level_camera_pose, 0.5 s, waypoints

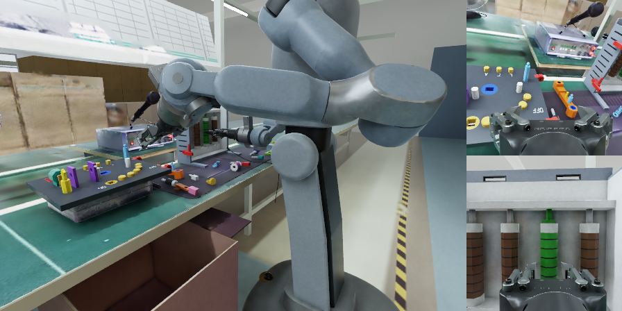R -125 181 1245, -86 0 51, 51 0 86, 40. L -214 131 694, -43 51 74, 75 -25 61, 94. Camera 309, 0 24 97, 100 0 0
R469545561414500551551500586040 L446533423457551574575475561094

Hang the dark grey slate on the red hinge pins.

R483546553414501551551500586041 L441531414462542582562446557080
